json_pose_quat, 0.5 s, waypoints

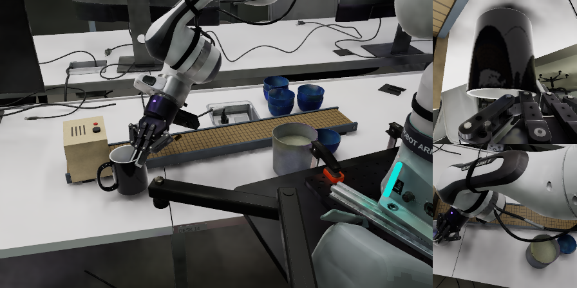R 436 413 103, -51 60 -62, -79 -60 6, 10. Camera -384 528 667, 79 -30 -54, -36 -93 0
{"arm": {"position": [0.436, 0.413, 0.103], "rotation": [0.170, -0.800, 0.411, 0.403], "gripper": 0.010}}

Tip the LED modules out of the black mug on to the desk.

{"arm": {"position": [0.414, 0.413, 0.140], "rotation": [0.060, -0.681, 0.558, 0.470], "gripper": 0.000}}
